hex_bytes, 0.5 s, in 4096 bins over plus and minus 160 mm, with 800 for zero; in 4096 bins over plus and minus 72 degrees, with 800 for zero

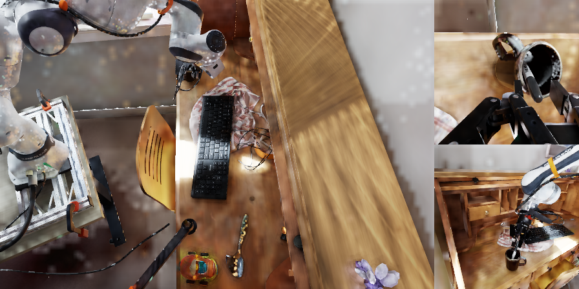R -109 908 838, -30 83 47, 5 -48 88, 38. Camera 1015, -1 89 45, 100 1 0

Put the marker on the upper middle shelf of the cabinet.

7FD80180C80080080091A
